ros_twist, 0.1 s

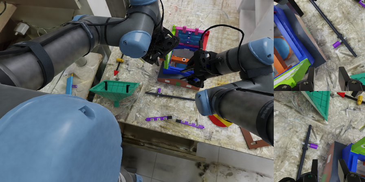R 464 -16 210, 6 64 -76, 95 20 25, 27. L 496 89 246, -1 -15 -99, -80 59 -8, 32. Camera 91 7 885, 36 21 -91, 23 -96 -13

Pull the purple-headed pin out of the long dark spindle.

right_twist: {linear: {x: -0.019, y: 0.003, z: -0.048}, angular: {x: 0.04, y: 0.14, z: -0.08}}
right_gripper: {position: 0.027}
left_twist: {linear: {x: -0.012, y: 0.001, z: -0.038}, angular: {x: 0.03, y: -0.03, z: -0.29}}
left_gripper: {position: 0.032}
